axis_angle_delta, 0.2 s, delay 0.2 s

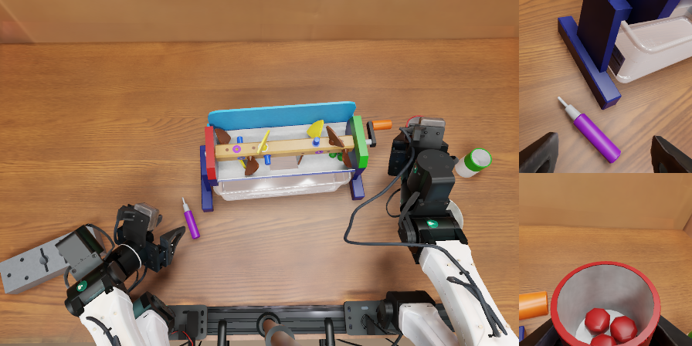R 352 -295 215, 89 -28 -35, -21 -95 21, 51. L 194 227 123, 66 -50 -56, -45 -86 24, 59. Camera 29 40 917, 33 -1 -94, -2 -100 1

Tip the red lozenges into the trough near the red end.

right position: -4.7 8.2 9.7; rotation: -0.56 0.03 0.83 17.1; gripper: 3.9
left position: 0.0 0.0 0.0; gripper: 6.0
